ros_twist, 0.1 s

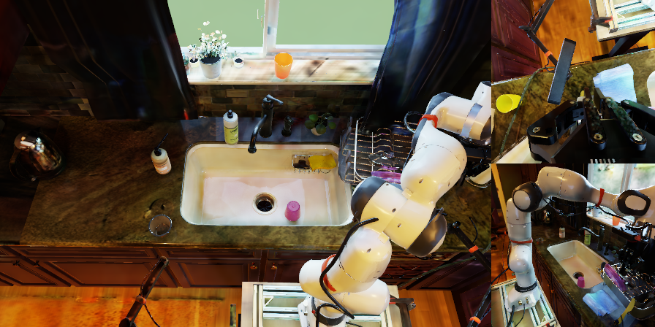R 352 -400 339, -37 -7 -93, 15 98 -13, 12. Camera -267 269 1423, 52 3 -86, 5 -100 0

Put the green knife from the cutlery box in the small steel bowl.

twist: {linear: {x: -0.022, y: 0.081, z: -0.113}, angular: {x: -0.39, y: -0.52, z: -0.17}}
gripper: {position: 0.034}
